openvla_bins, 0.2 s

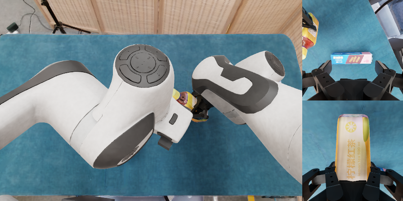R 137 20 766, -44 32 84, -12 91 -41, 49. L -8 74 576, 0 36 93, -51 80 -31, 85. Camera 855, 0 -37 -93

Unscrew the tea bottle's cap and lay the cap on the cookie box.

139 143 122 132 100 135 31 151 124 128 128 131 134 246
